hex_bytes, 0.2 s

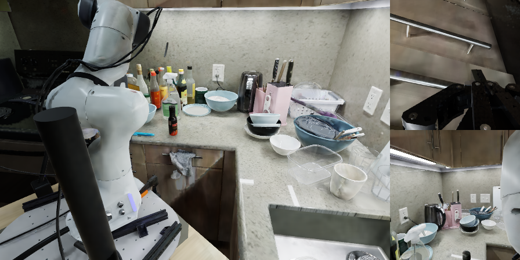R -475 630 907, -4 90 44, -98 5 -18, 1. Camera 544, 0 47 88, 100 0 0

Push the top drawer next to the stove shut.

7D27F481F80C7AF815FF4
